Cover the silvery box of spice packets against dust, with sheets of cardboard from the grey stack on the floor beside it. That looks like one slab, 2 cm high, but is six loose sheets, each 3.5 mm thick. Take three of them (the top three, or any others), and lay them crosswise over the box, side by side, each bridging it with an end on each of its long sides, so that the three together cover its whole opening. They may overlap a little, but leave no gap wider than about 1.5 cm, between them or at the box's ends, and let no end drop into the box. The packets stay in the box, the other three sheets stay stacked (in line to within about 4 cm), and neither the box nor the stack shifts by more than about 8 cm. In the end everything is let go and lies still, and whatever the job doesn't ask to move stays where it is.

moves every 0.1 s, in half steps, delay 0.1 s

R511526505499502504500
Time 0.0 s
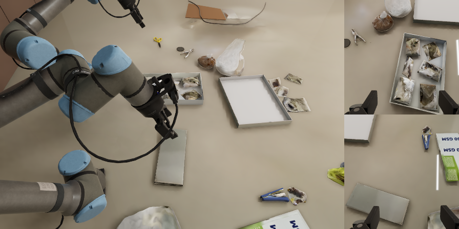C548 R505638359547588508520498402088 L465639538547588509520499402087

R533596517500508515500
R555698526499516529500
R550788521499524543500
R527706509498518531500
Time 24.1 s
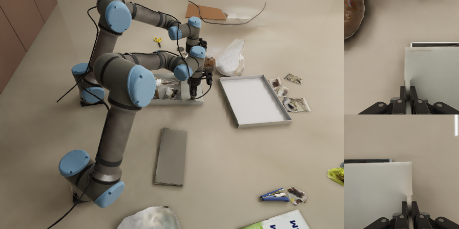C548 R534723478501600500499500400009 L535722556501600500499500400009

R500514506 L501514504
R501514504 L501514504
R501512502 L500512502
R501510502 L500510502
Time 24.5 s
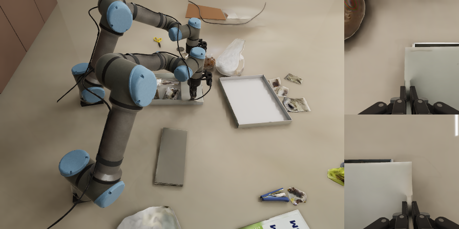C548 R534725479501600500499500400009 L535724557501600500499500400009

R500510502 L500510500
R500510502 L500510500
R500510502 L500510500
R500512500 L498510500
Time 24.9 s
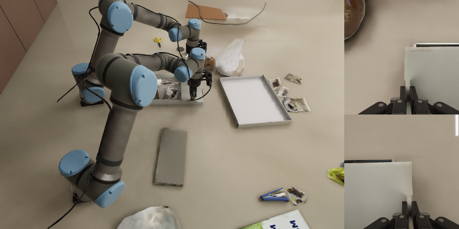C548 R534726480501600500499500400009 L535725557501600500499500400009

R500512500 L498510500
R500510500 L498510500
R498510500 L498510500
R498510500 L498510500
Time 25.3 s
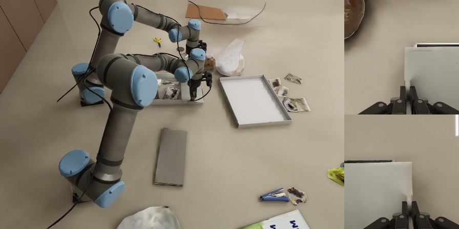C548 R535727480501600500499500400009 L535726557501600500499500400009

R498512500 L498510500
R500512498 L500510500
R500512498 L500510500
R499512498 L498508500
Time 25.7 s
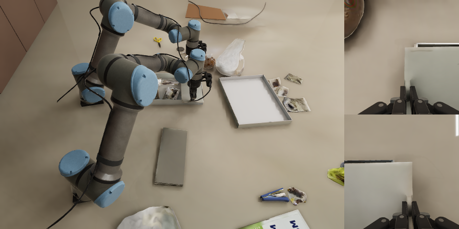C548 R535728480501600500499500400009 L535727558501600500499500400009

R498510500 L500508500
R499508498 L498506500
R500506500 L500504498
R500506500
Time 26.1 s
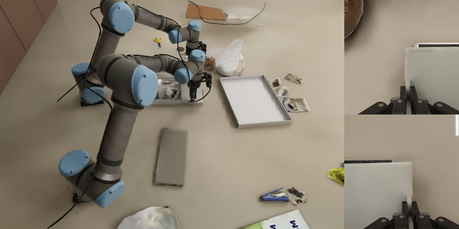C548 R535728480501600500499500400009 L535728558500600500499500400009

R500506500
hold
hold
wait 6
R500498500500500500524 L500500500500500500523
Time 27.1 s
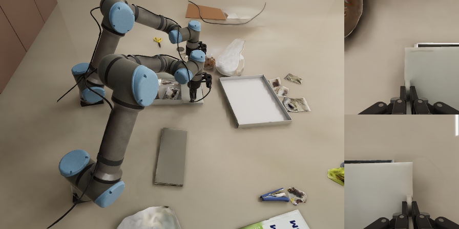C548 R535729480500600500499500400009 L535728558500600500499500400009

R500498500500500500524 L500500500500500500523
R500498500500500500523 L500498500500500500523
R500496500500500500512 L498496501500500500512
R500482500 L498484501
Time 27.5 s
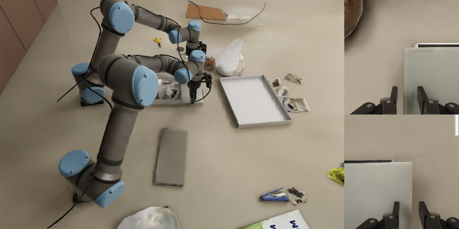C548 R534729480500600500499500400032 L535728558500600500499500400032

R500470500 L500470500
R500428500 L500428500
R500396500 L501394502
R501414502 L501416502
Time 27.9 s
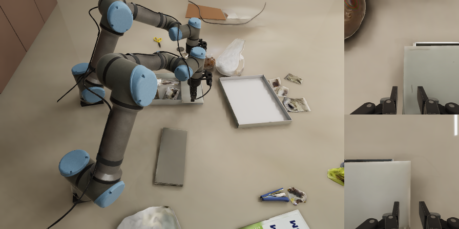C548 R534722480500600499499499400032 L535721557500600499499499400032

R501462502 L501462502
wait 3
R502500490
R507500463
R516504421
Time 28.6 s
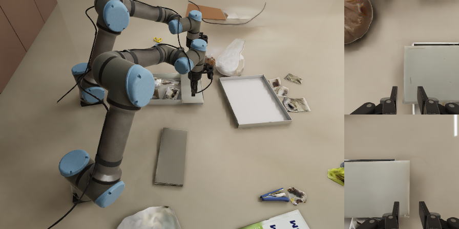C548 R535714479500600500499500400032 L535713558500600500499500400032

R521506377500502500500
R519510342500504500500
R510514313500506500500
R497520289
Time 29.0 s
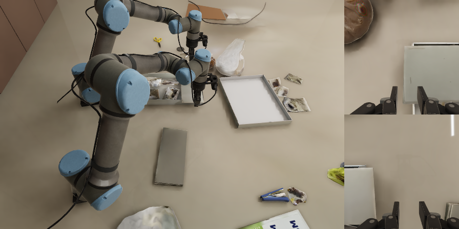C548 R538716457500600500497500400032 L535713558500600500499500400032

R481526272500506500500
R461530263
R440534264500506500500
R421538272500504500500
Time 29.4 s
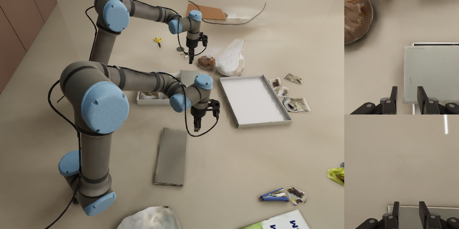C548 R533721416500600500494500400032 L535713558500600500499500400032

R405542286500506500500
R397544305
R393544329500506500500
R398540357
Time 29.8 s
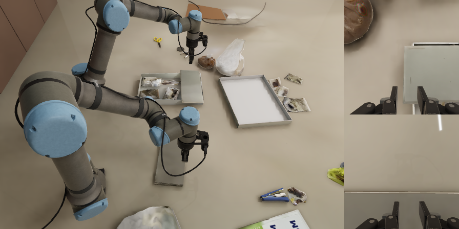C548 R516729378500600500491500400032 L535713558500600500499500400032

R407534388
R428526418
R453516451500502500500
R481508479
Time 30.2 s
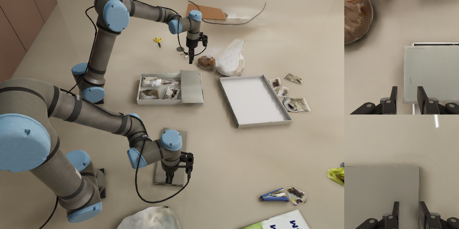C548 R501735358500600500490500401032 L535713558500600500499500400032

R493502494
hold
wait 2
L505504479
L514514419
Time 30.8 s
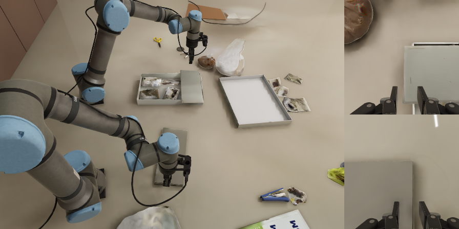C548 R499735357500600500489500401032 L535713557500600500499500400032

L525528335500502500500
L520540256500506500500
L504550198500508500500
L494534294
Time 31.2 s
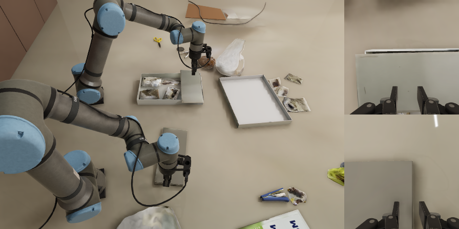C548 R499735357500600500489500401032 L538718526500600500496500400032

L473536279500504500500
L444542249500504500500
L447538276
L429534299500504500500
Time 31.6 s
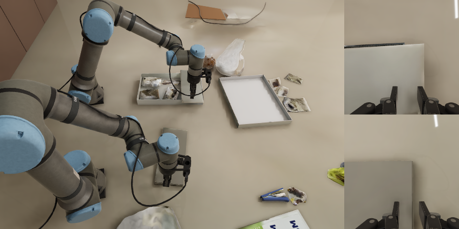C548 R499735357500600500489500401032 L532726481500600500493500400032

L409534298500506500500
L415530320
L421524363
L425522386500502500500
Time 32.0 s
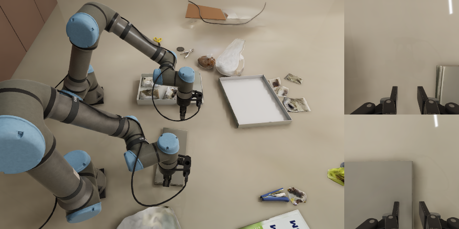C548 R499735357500600500489500401032 L518732449500600500490500400032

L422522385
L465508452
L493502488
hold
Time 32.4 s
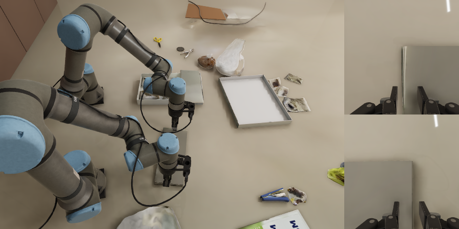C548 R499735357500600500489500401032 L508734434500600500489500401032

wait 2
R502502500
R502504500 L500504498
R502506499 L500506498
R502506499 L500508500
R500506500 L500506500
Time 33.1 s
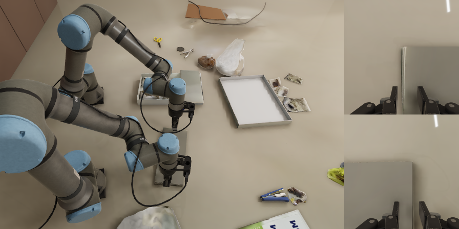C548 R499736357500600500489500401032 L508735434500600500489500401032

R500506500 L500506500
R500504500 L500506500
R502506500 L500506500
R502506500 L500506500
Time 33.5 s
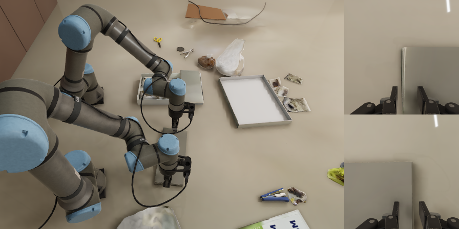C548 R499737357500600500489500401032 L508736434500600500489500401032

R502506500 L498506500
R500506500 L498506500
R500506500 L498506500
R500506500 L500506500
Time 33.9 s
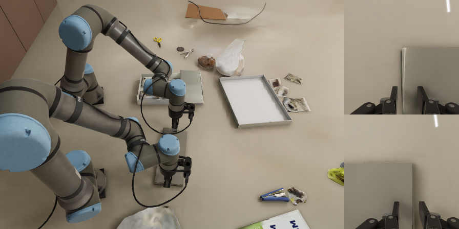C548 R500738357500600500489500401032 L508737434500600500489500401032

R500504500500498500468 L498504500500500500468
R500502500500498500468 L498502500500500500468
R500500500500498500471 L498500501500500500470
R500500500500500500486 L500500500500500500486
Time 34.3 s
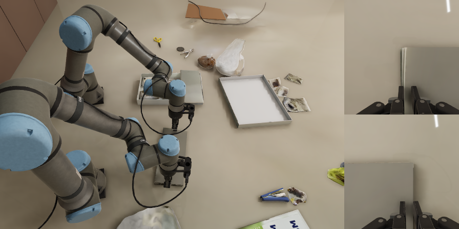C548 R500738356500600500489500401012 L508737434500600500489500401011

R500500502500500500492 L500500500500500500491
R501500502500500500492 L500500500500500500491
R501500502500500500492 L500500500500500500491
hold
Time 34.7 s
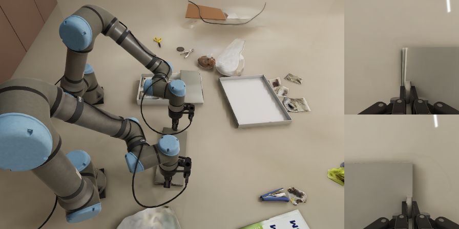C548 R500738356500600499489499401009 L508737434500600500489500401009

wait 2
R501482502 L500482500
R501466502 L500466500
R501442504 L501442502
R500434506 L500434506
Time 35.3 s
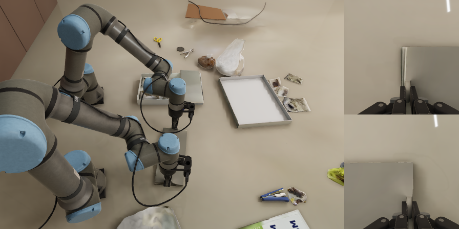C548 R499734357500600499489499401009 L507734434500600500489500401009

R502428525 L501428527
R502430542 L501430546
R500438558 L501438560
R499446562 L498446564
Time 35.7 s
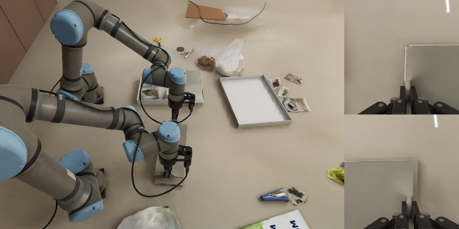C548 R499722362500600500489500401009 L507721438500600500489500401009

R500468541 L499470543
R502486517 L499486520
hold
hold
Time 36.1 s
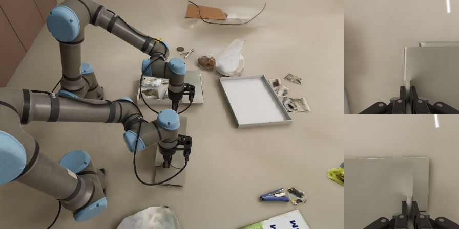C548 R499717368500600500489500401009 L507716445500600500489500401009

hold
hold
hold
hold
hold
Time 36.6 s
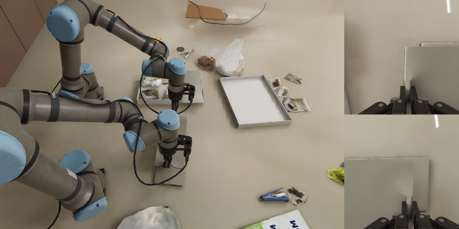C548 R499717368500600500489500401009 L507716445500600500489500401009

hold
hold
hold
hold
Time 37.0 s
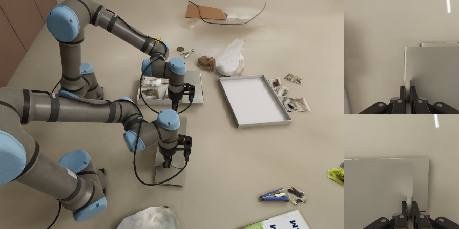C548 R499717368500600500489500401009 L507716445500600500489500401009

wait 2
R499500512 L501500513
R500500525 L500500525
R499500535 L500500533
R499500535 L498500532498498500491
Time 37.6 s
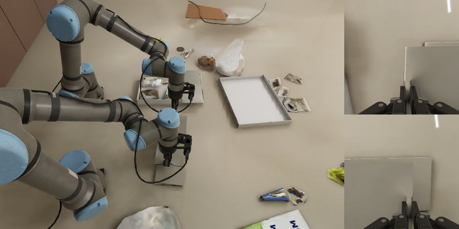C548 R499717371500600499489499401009 L507716448500600500489500401009

R499500535 L498500532
R500500533500498500492 L500500533
R502500533 L500500531
R500500533 L500500531
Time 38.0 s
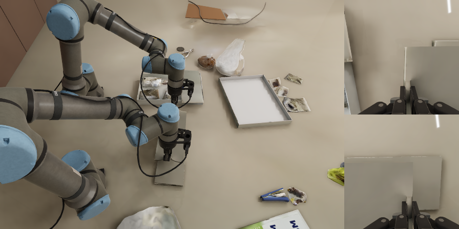C548 R499717376500600499490499401009 L507716454500600499490499401009

R499500535 L500500533
R499498535 L500500533
R501498535 L500500533500498498491
R500500533 L500500533
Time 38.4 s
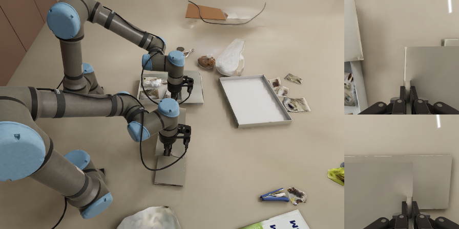C548 R499717382500600499490499401009 L506716460500600499490499401009

R500500533500498500492 L500500533
R500500533 L500498533
R499500535 L500498533
R499502535 L500498533
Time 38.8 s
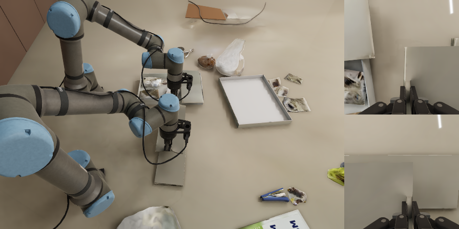C548 R500717388500600499491499400009 L506716465500600500491500400009

R499500535 L500500533500498500491
R499500535 L500500533
R499500535 L498500532
R499500535500498500492 L498500534
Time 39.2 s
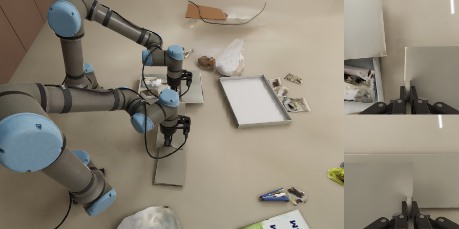C548 R500717394500600499491499400009 L506716471500600500492500400009

R500500533 L500500533
R500500533 L500500533
R500500533 L500500531
R499500535 L500500533
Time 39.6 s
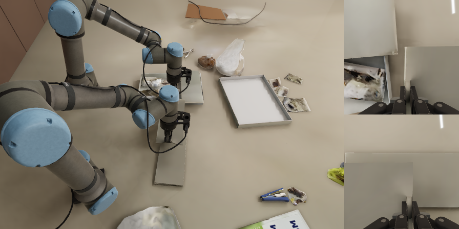C548 R500717400500600499492499400009 L505716477500600499492500400009

R499500535 L500500533500498500491
R499500535 L499498535
R499500535502498500492 L498498532
R500500533 L498500532
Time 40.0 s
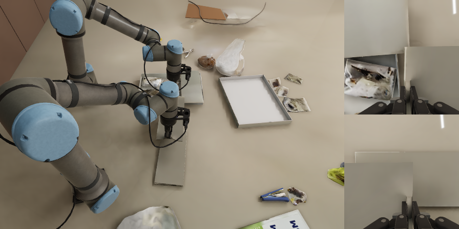C548 R500717406500600499492499400009 L505716483500600499492500400009

R498500532 L498500532
R499500535 L500500533
R499500535 L500500533
R499500535 L500500533500498500491
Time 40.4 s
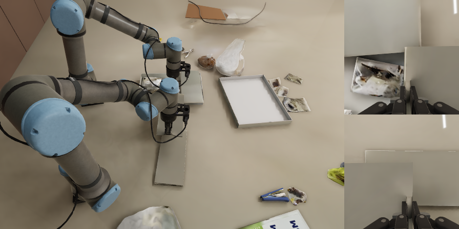C548 R500717412500600500493500400009 L505716489500600499492499400009

R498500534 L500500533
R499500535500498500492 L499500535
R500500533 L498500532
R500500533 L498500532
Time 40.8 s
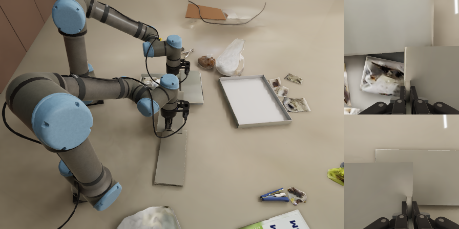C548 R500717418500600500493500400009 L504716495500600499493499400009

R498500532 L500500531
R498500534 L500500533
R498500534 L500498533500498500491
R499500535 L499500535
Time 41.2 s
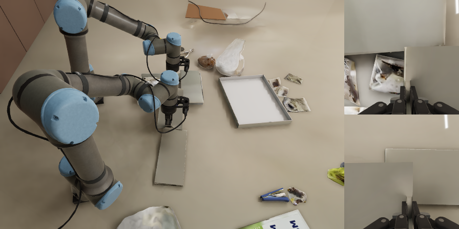C548 R500717424500600500494500400009 L504716501500600499493499400009

R499500535500498500492 L499500535
R500500533 L500500533
R498500532 L498500531
R498500532 L498500532
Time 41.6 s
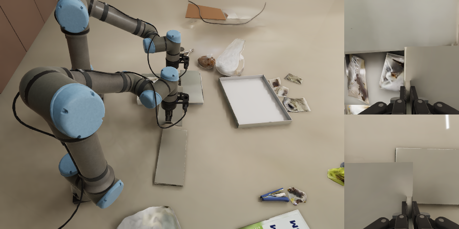C548 R500717430500600500494500400009 L504716507500600499494499400009

R498500534 L500500533500498498491
R498502534 L500500533
R498502534 L500498533
R498500534500498500492 L499498535
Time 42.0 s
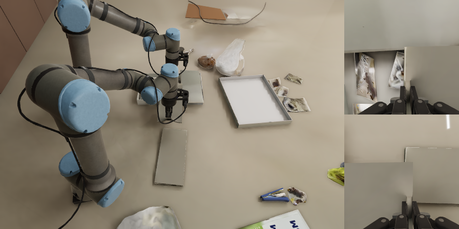C548 R500717435500600500494500400009 L503716513500600500495500400009

R500500533 L500498533
R500500533 L500500533
R498502532 L500500533
R498500534 L502500533
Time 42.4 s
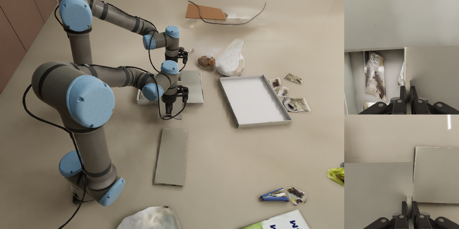C548 R500717441500600500495500400009 L503716519500600500495500400009

R498500534 L502500533500498500491
R499500535 L502500533
R499500535500498500492 L499500535
R498500532 L500500533
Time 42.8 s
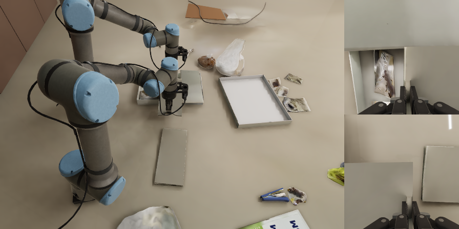C548 R500717447500600500495500400009 L502716525500600500496500400009

R498500532 L500500533
R498500532 L500500533
R498502534 L500500533
R498500534 L500500533500498500491
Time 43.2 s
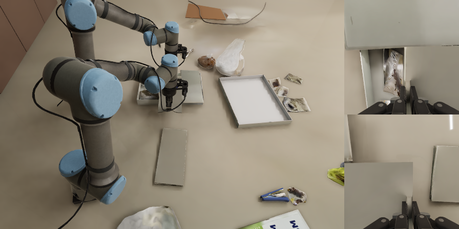C548 R500717453500600500496500400009 L502716530500600500496500400009

R498502534 L500502533
R499500535500498500492 L501502535
R498502534 L502500533
R498500532 L502500533
